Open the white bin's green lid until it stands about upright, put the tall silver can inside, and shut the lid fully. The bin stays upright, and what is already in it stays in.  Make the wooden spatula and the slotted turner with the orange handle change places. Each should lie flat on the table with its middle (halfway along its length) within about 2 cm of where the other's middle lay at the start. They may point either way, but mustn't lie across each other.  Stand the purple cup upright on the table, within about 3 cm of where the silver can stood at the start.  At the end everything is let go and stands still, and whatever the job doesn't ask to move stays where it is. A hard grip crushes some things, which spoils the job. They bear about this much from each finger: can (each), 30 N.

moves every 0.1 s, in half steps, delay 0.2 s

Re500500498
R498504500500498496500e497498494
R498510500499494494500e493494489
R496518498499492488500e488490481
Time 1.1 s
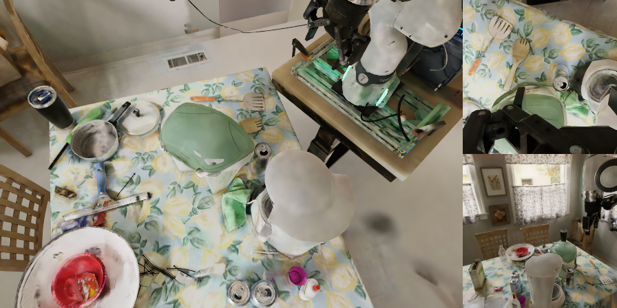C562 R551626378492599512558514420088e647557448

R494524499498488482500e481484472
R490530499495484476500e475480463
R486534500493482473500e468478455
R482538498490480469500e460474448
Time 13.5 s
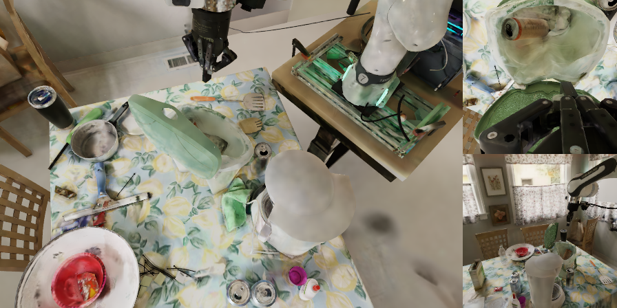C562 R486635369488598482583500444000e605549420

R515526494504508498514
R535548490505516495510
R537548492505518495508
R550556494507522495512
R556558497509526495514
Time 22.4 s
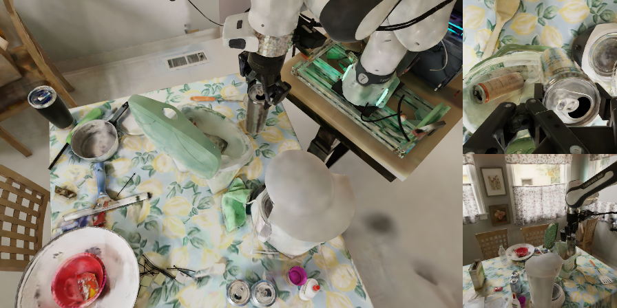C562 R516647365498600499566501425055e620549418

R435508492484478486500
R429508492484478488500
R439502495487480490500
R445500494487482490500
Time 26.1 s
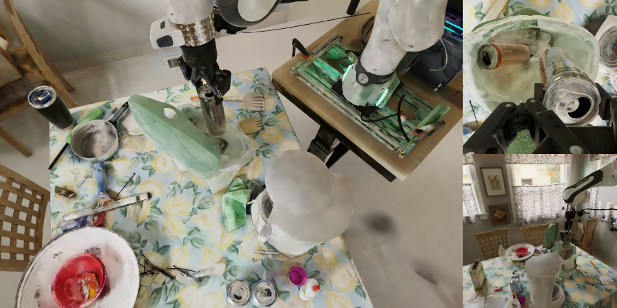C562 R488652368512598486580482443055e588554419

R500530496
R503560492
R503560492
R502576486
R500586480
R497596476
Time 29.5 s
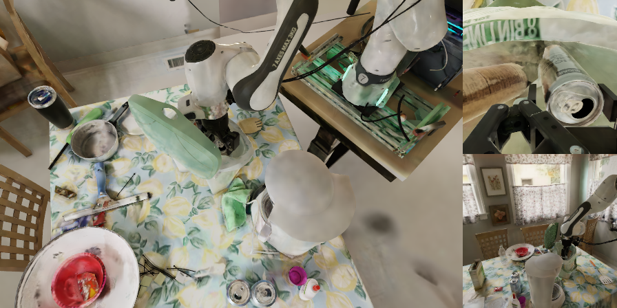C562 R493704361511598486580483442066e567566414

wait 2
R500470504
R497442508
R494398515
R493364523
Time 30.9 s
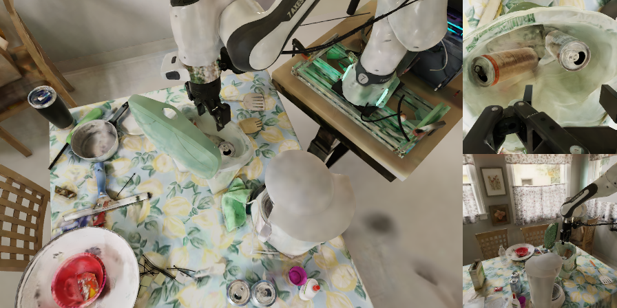C562 R487670363505599489567488426075e583556416

R502394504514550502508
R500396502514548502500
R496402498512548501506
R493410495510548501500
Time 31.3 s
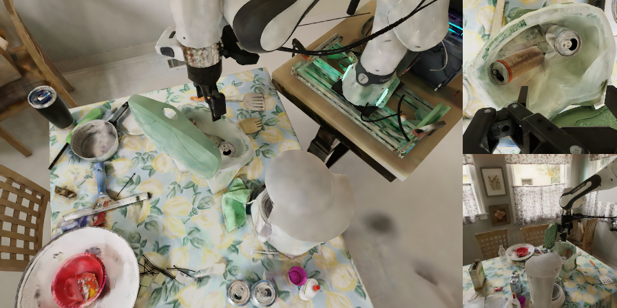C562 R486655363501600495546495411084e589554416

R491420493506550499500
R491428491504550500500
R489432491502550498500
R486436488502550496500
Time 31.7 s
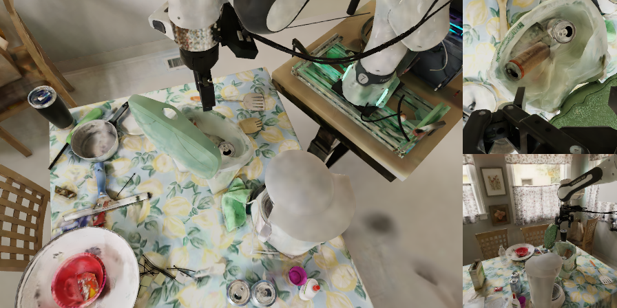C562 R484642362499600499522499402088e590553416

R482438484500550496500
R478442481500550496500
R484462484500534496500
R490482487502520496500
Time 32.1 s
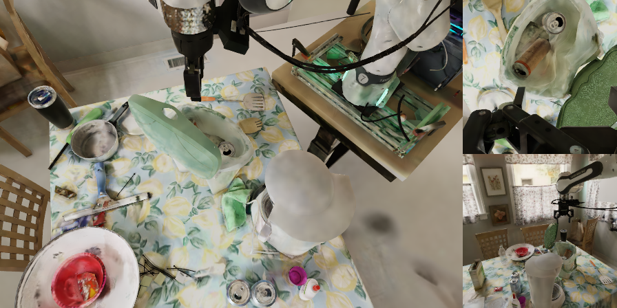C562 R482632361498600500495500400088e589553415

R497496492502508496500
R501504494
R503504496
R506502497
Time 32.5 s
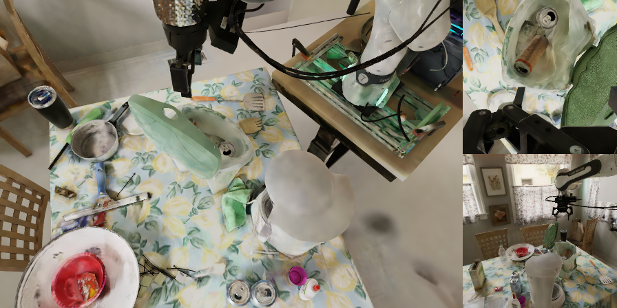C562 R480628359498600500483500401088e587554415

R506500497
R504498498
hold
hold
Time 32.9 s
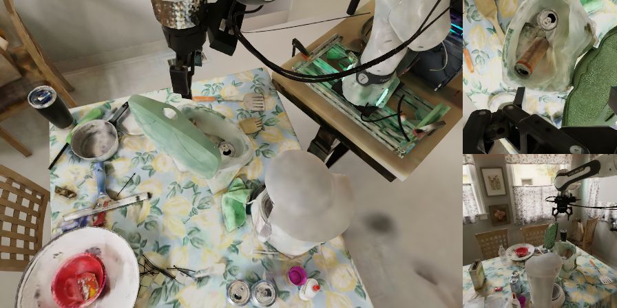C562 R480628359499600500483500401088e586555415

hold
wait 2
R488502483498514498500
R476502469498526498500
R462502454498538500500
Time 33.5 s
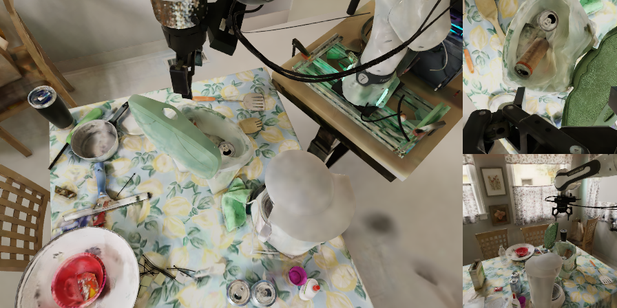C562 R480628359500600501483501402088e586555414

R455502445500542500500
R451504443500544500500
R449506446500546500500
R452514451500544500500
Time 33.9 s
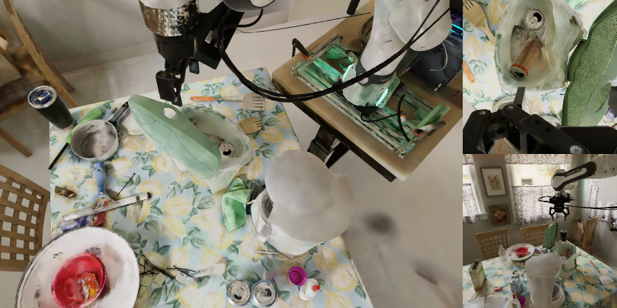C562 R476628353500600500465500406088e581558412

R455520459502542500500
R464538468502528500500
R471552477502516500500
R480566486500508500500
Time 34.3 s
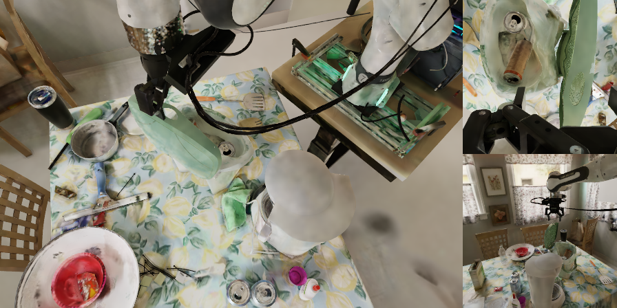C562 R471631346500600500446500416088e574563408

R483572494
R485550496
R492530499
R513520523
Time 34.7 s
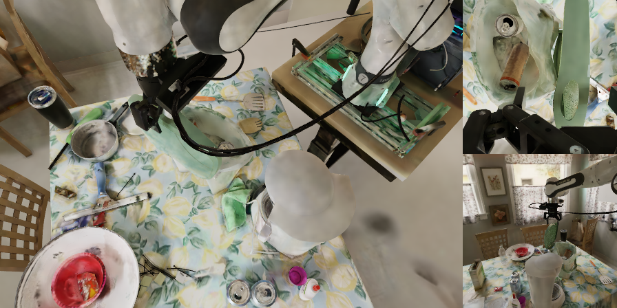C562 R468640344502600501442502418088e570566406

R532518547
R550526568490500503500
R564530583480500500500
R563522575476498501500
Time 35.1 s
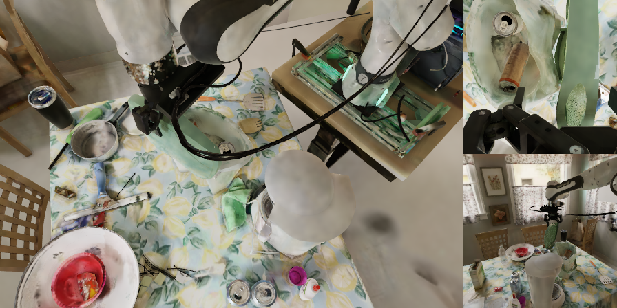C562 R468644345502600501442502419088e570566407

R565522575468496500500
R567526569462496501500
R566530563454494503500
R562532561450494504500
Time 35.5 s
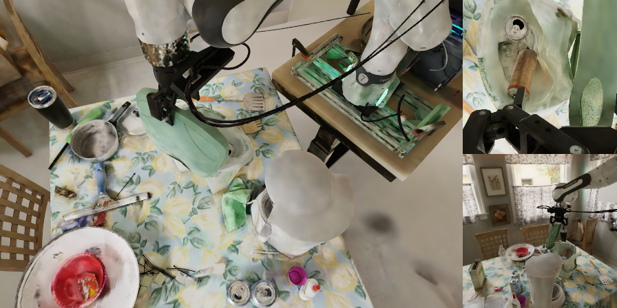C562 R474648354504599489441494419088e577560413

R559532559446494506500
R555532556447492508500
R551532552447492512500
R546532549449492514500
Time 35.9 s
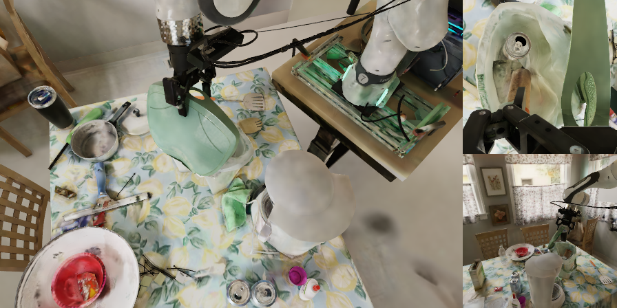C562 R479653360507594468443477421088e583556418

R542536547449490514500
R540538546451490514500
R539540544451488512500
R537542538449486512500
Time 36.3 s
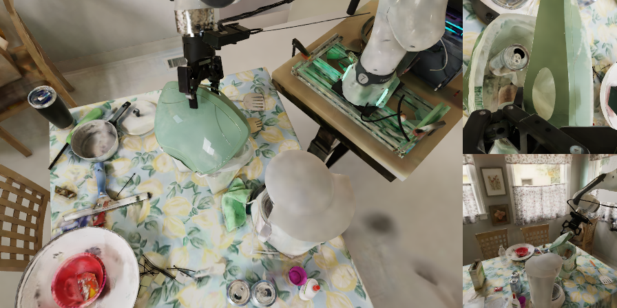C562 R485659367508580441449452428088e586554422

R532550534449484512500
R528558533449482512500
R524566531451482512500
R520572530451482512500
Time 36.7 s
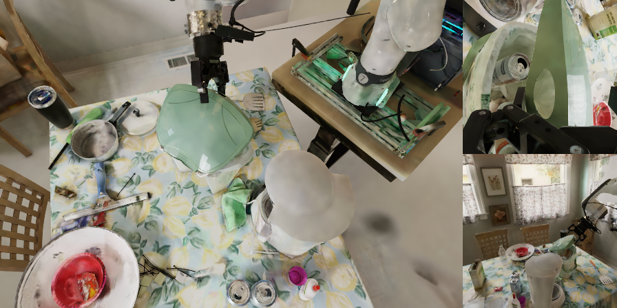C562 R490665372511564424457434439088e582556426

R511568523457484511500
R502564516463488510500
R495560511471492510500
R493558507477494511500
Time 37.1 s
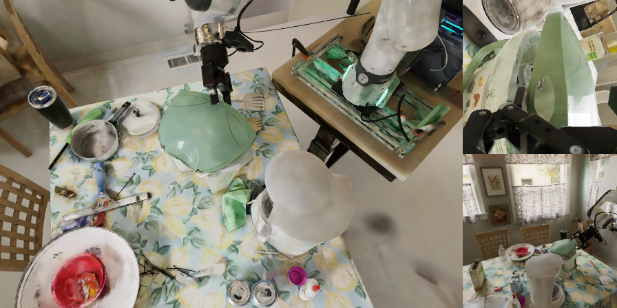C562 R495676376517546413465420451088e571563431

R493556509485498508500
R493554511489502507500
R505524528493504505500
R515496541495504505500
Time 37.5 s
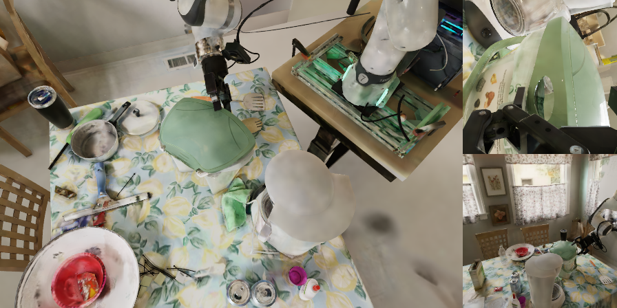C562 R496686377521539410470415457088e562570434

R515480539497504504500
R519476544498504504500
R525478543
R531480543
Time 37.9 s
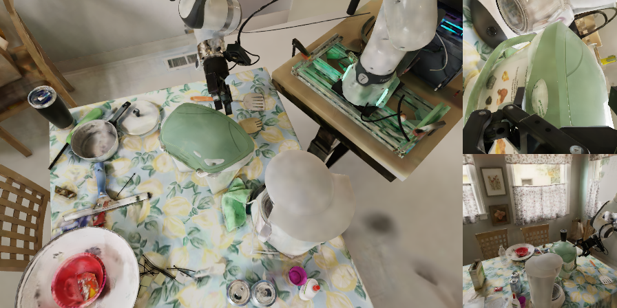C562 R496689380520536409470414459088e559572435

R535482540
R535484536
R534486532
R532486528
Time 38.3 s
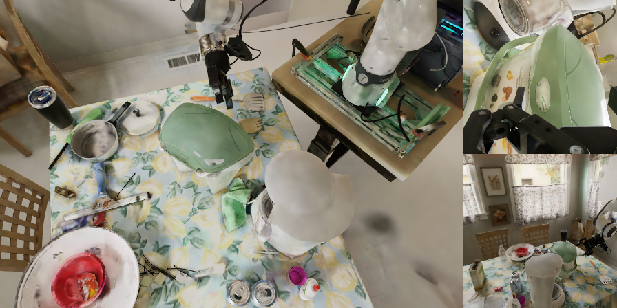C562 R497687386519536409469414460088e560572437

R531486526
R531486526
R529486523
R526486519
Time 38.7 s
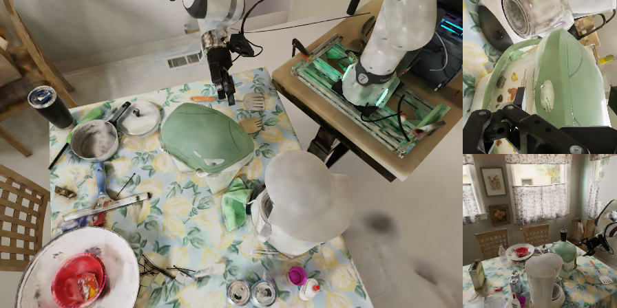C562 R499687389519536409469414460088e561571438

R524488513
R524488511
R519488508
R515492506
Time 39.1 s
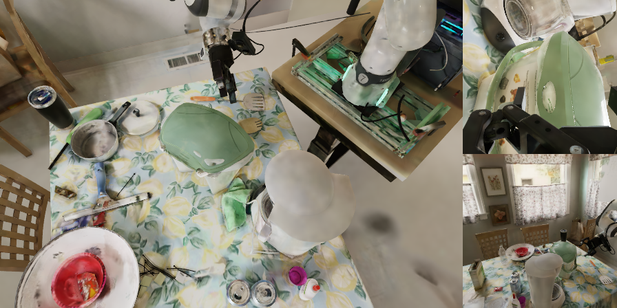C562 R500687391519536409470414460088e562570438

R506496501
hold
R498504498
R496508498
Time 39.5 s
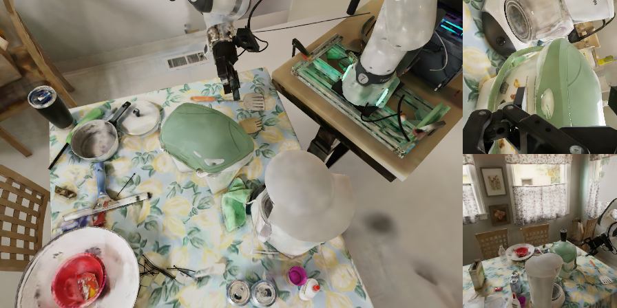C562 R503685392519536409470413460088e565568439

R494508499
R494508499
R494506499
R494506501
R496504500
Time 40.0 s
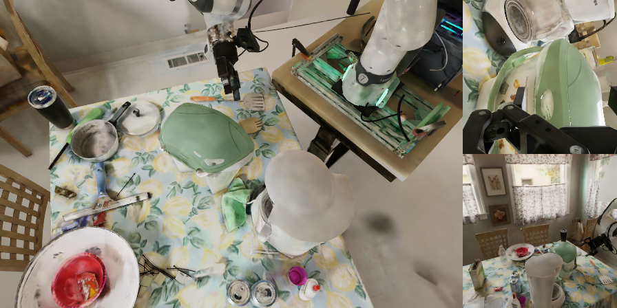C562 R503685391519537409471414459088e565568438

R496504500
R496504500
R496504500
R496502500
R496502500
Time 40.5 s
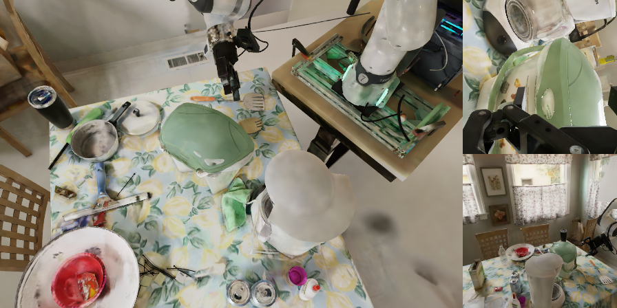C562 R503685392518537409471414459088e565568438

R496500498
R496500498
hold
hold
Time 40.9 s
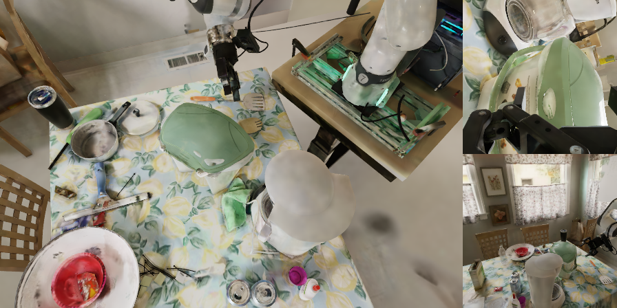C562 R503686392518537409471414459088e565568439

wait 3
R504506503502500498500e498500500
R512526515511498495500e498502498
R524558531525496491500e498502496
R536592552543494487500e495502495
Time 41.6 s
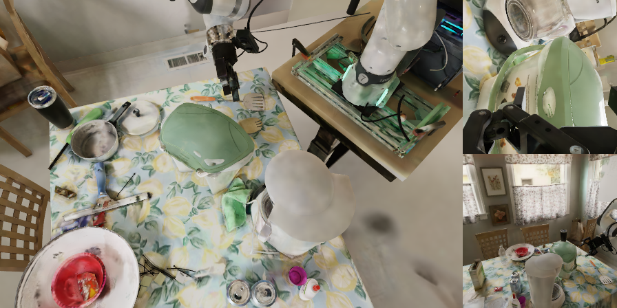C562 R502686392519537409471414459088e564568439

R547618573556494483500e495502491
R553632590569492484500e496502486
R553634608577492487500e496500482
R543628622582490494500e497498478
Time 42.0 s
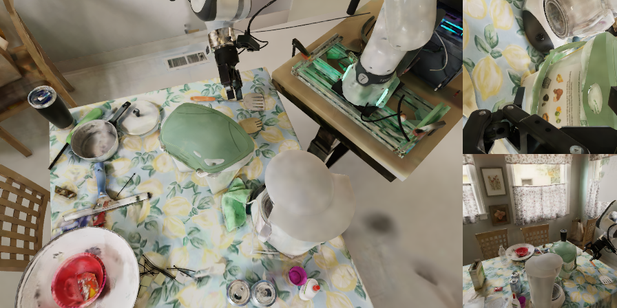C562 R505697399523551417469423444088e563569439

R528614630585490502500e497498476
R509596630582490510500e497498474
R490576622577490519500e499498474
R474556606570488526500e499498474
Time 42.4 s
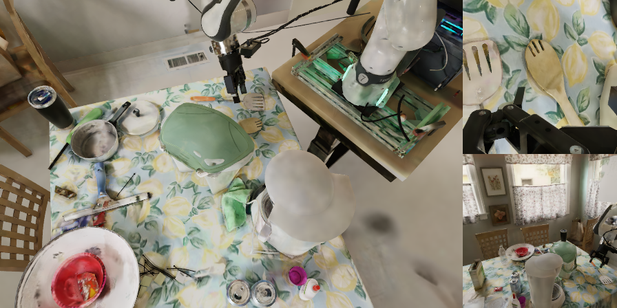C562 R510720420529582450473457414088e561571437

R462538583558486531500e499498476
R457524560548486534500e499498476
R456512537538488534500e499498478
R462504521528490531500e502496480
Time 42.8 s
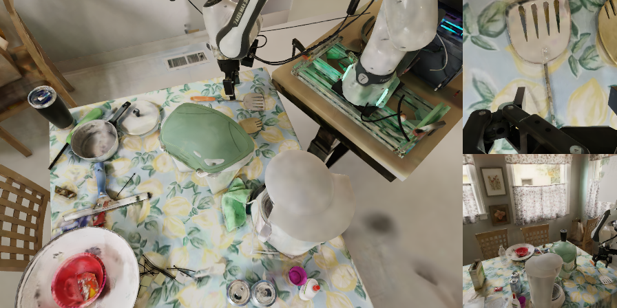C562 R504729435518597483484486402088e560571435

R473498509519492524500e502496484
R487496506512494517500e504496485
R499496508509498509500e505494489
R507496509506500503500
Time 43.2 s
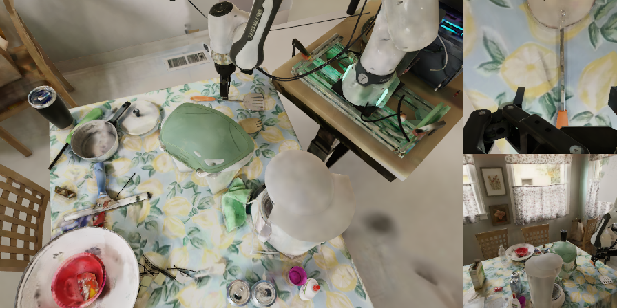C562 R497731437504600496491496400088e560572433

R511498511
R513498509
R513498509
R513498509
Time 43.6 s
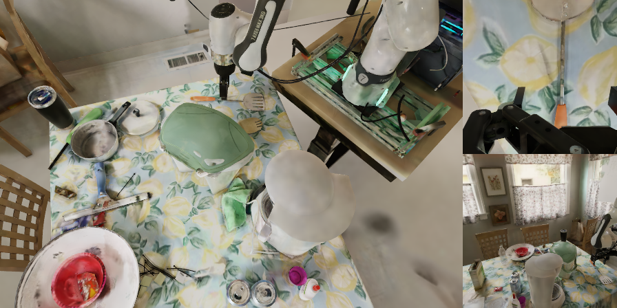C562 R495730437500600498493498400088e559572433

R513498507
R510496503
R506494501
R502492500
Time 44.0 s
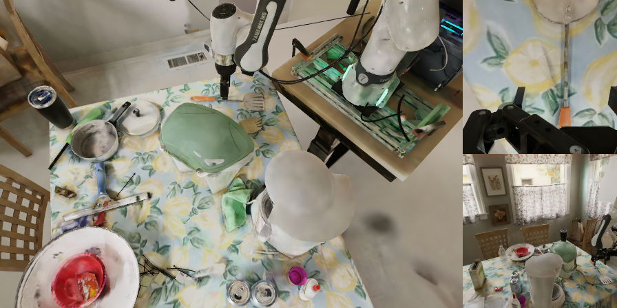C562 R496731438500600500493500400088e559572432

R500492500
R500492500
R502494500
R502496500
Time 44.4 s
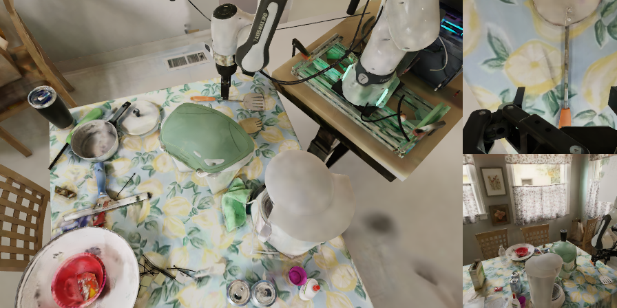C562 R496731438500600500492500400088e560572432

hold
hold
hold
hold
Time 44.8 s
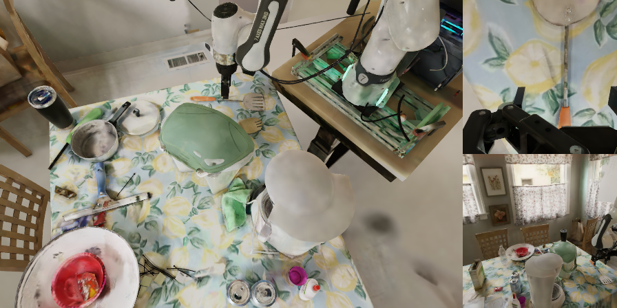C562 R497730438500600500492500400088e560571432

R502506498500498500479
R503512496500498500479
R503516494500496500460
R501520492500496500471
R499524490500496500464
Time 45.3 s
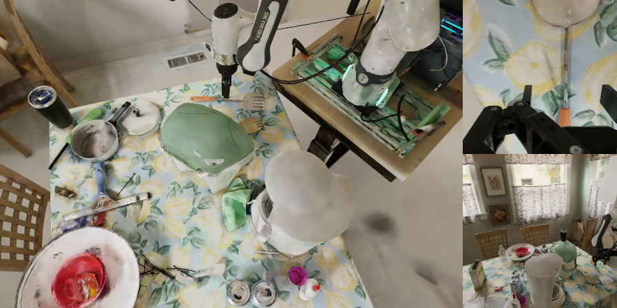C562 R497730438500600500493500400069e560571432

R497530490500496502475
R495540493500496502485
R493548495
R494550497
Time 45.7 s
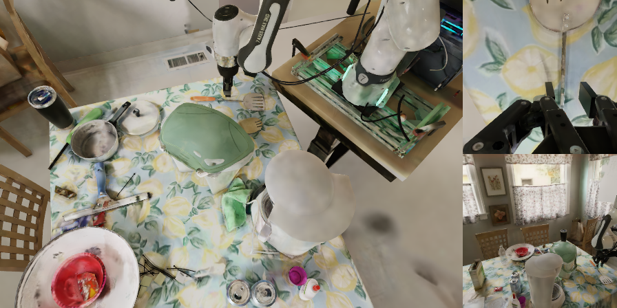C562 R498731437501600500495500400031e560572431

R490544499
R488540499
R484536500
R482536500
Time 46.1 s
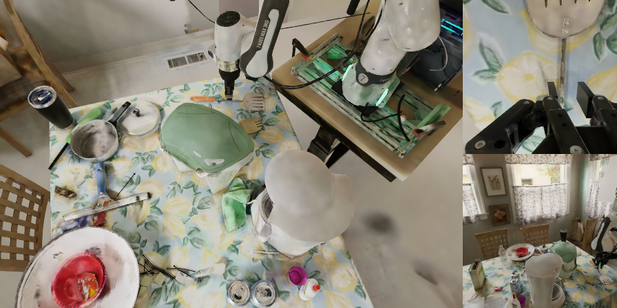C562 R500735436501600500495500400028e557574431

R480536502
R480536502
R480536502
R482530502
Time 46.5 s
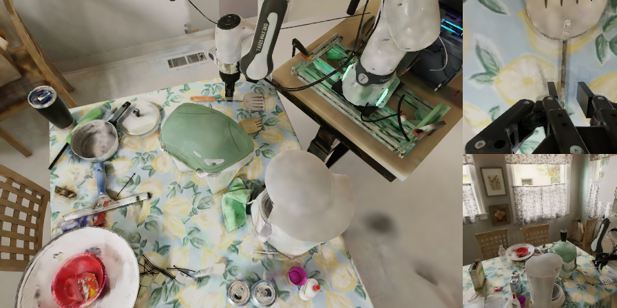C562 R500737436501600500495500400028e556575431

R482526502
R482522502
R482520502
R482520502
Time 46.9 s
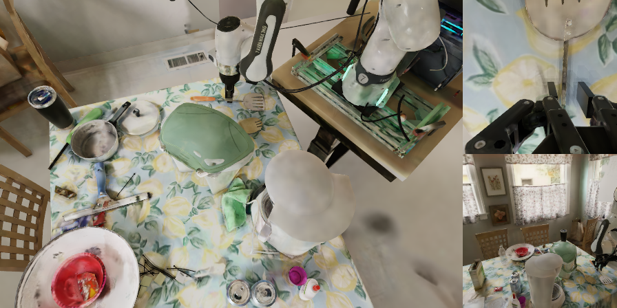C562 R500739436501600500495500400028e555577432

R484520502
R486518502
R490514501
R494508501
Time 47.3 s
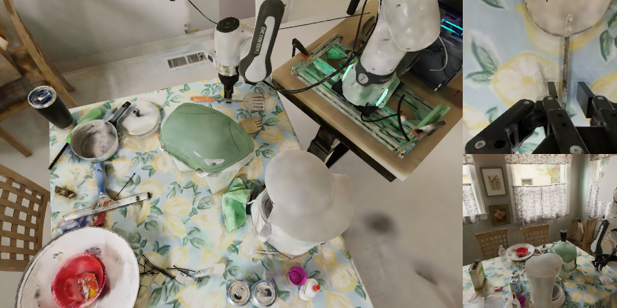C562 R498740436500600500495500400028e554578432

hold
hold
hold
hold
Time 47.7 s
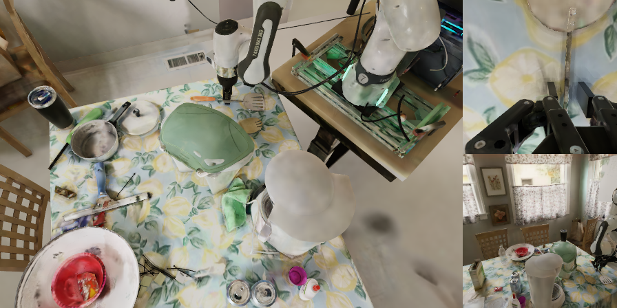C562 R497742436500600500495500400028e552580432

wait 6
R502500500
R502502500
R502502500500500500471
R502502500500500500471
R502502500500500500474
R504504500500500500484
